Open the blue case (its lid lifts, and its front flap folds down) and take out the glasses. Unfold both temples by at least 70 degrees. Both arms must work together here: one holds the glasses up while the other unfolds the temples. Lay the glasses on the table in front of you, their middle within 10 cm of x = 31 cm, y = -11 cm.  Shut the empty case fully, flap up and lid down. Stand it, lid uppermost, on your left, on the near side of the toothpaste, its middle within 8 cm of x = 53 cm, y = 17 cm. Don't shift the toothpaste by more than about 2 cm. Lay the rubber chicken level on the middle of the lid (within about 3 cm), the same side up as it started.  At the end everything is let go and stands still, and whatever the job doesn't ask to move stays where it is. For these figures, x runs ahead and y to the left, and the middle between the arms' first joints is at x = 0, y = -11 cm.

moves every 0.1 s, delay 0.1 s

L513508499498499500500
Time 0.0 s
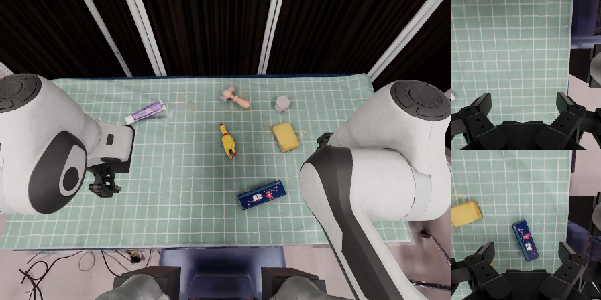C568 R559649289499600500501500400085e559565171 L435648290500600500500500400085e433564172

L526515499496497499500
L535520499494497499500
L521512502497498500500
L519510501497498500500
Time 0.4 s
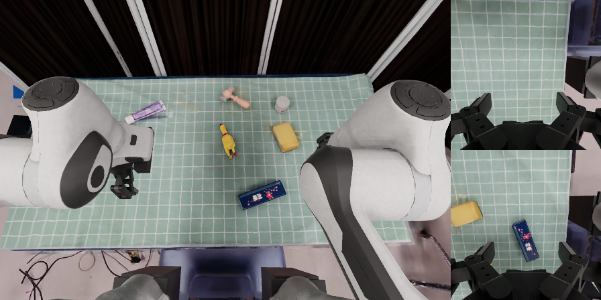C568 R559649289499600500501500400085e559565171 L444654290501600494503494400085e433562177

L524513499496497499500
L534520498494496499500
L522513502497498499500
L520510502498498499500
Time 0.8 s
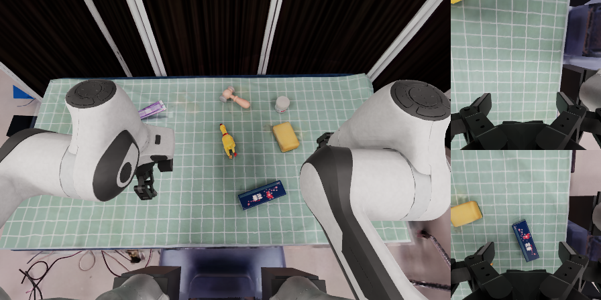C568 R559649289499600500501500400085e559565171 L454660289502599488507488401085e434560184

L524512499496497499500
L534520498494497499500
L523513502497498500500
L519510502497497499500
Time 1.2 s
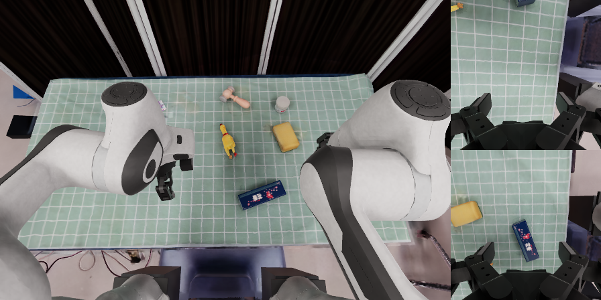C568 R559649289499600500501500400085e559565171 L464666289504598483510482402085e435558192

L523512499496497499500
L534520498494497499500
L523514502497498500500
L520510502497498500500
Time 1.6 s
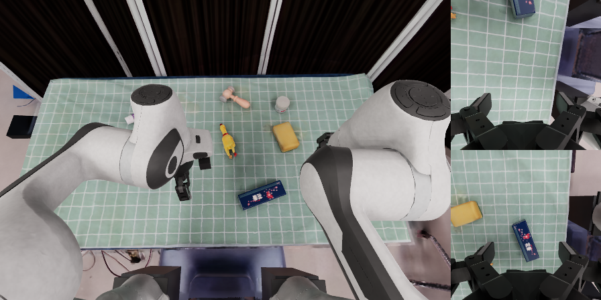C568 R559649289499600500501500400085e559565171 L474672288506597477514477404085e437556201

L523511499496497499500
L535519498494497499500
L523514501497498499500
L520511502498497499500
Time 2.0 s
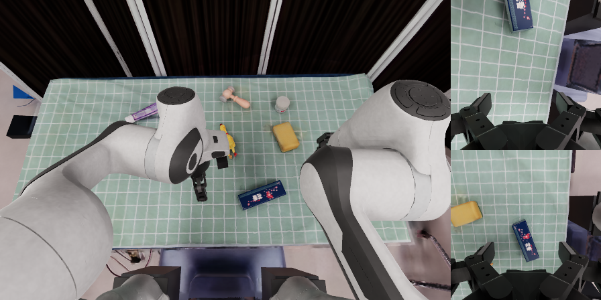C568 R559649289499600500501500400085e559565171 L484678288507596472517471406085e439556211

L523512499496496499500
L534519498494497499500
L523514501497498500500
L520511502498498500500
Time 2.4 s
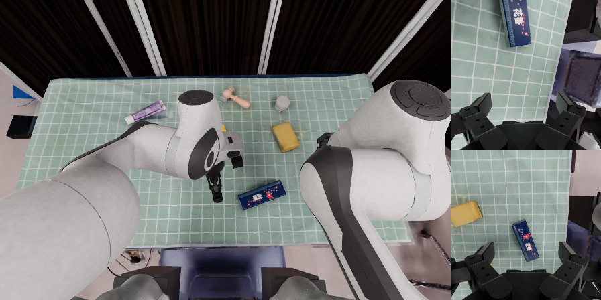C568 R559649289499600500501500400085e559565171 L494683288510594467520466408085e442557220

L523512499496497499500
L535519498494497499500
L523515501496498499500
L520511501497498500500
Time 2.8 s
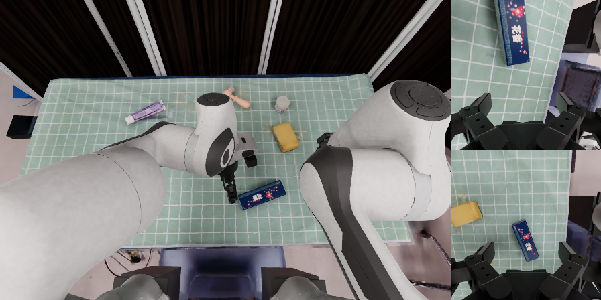C568 R559649289499600500501500400085e559565171 L504689288512592462523460411085e446560230

L523512499496497499500
L532518498495497499500
L523515500497497499500
L515510502498498500500
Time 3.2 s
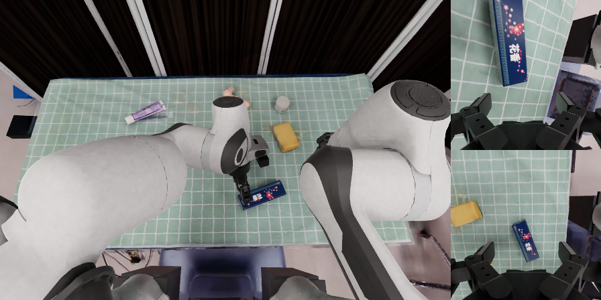C568 R559649289499600500501500400085e559565171 L514695287514589457526455414085e449563239

L512508500498498500500
L514513499497499500500
L512512500498499499500
L509507501498498499500
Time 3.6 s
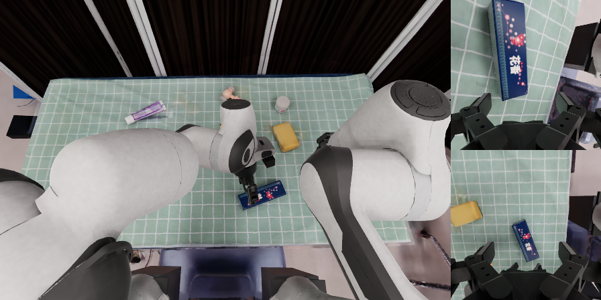C568 R559649289499600500501500400085e559565171 L519699287515588455528453416085e452566244

L507505500
L507506499
L507506500499499500500
L507505500
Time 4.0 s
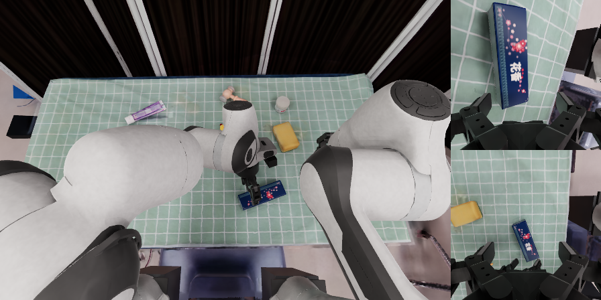C568 R559649289499600500501500400085e559565171 L521701287516587454529451418085e453568247

L507505500498499500500
L505504500
L503502501
hold
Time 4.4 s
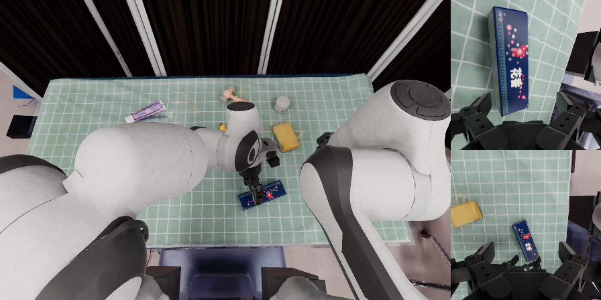C568 R559649289499600500501500400085e559565171 L523703287517587453530450419085e454570249

hold
hold
hold
L508501497500500500472
L516503494500500500472
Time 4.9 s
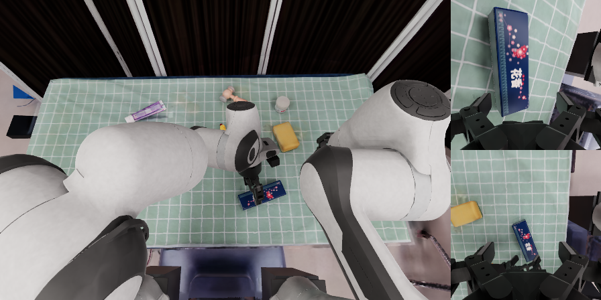C568 R559649289499600500501500400085e559565171 L523703287517586453530450419083e454570249

L523504492500500500476
L523506493500500499485
L512507498500499499493
L503508500
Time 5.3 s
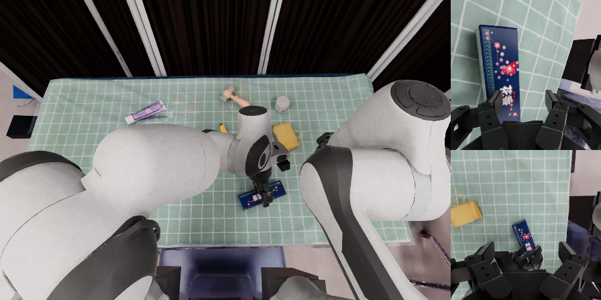C568 R559649289499600500501500400085e559565171 L531705284517586452529450419057e457572251

L499508501
L500507500
L501506500
L501506500
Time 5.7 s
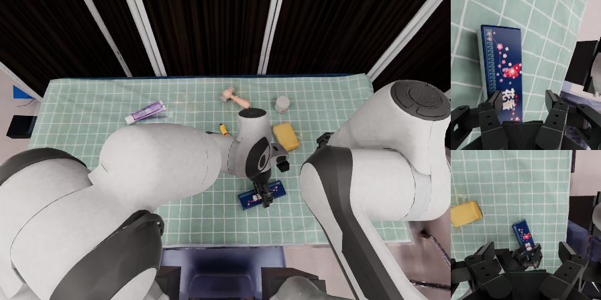C568 R559649289499600500501500400085e559565171 L531707285517586453530449419057e458573252

L501508500
L501509500
L500506502
L500502504
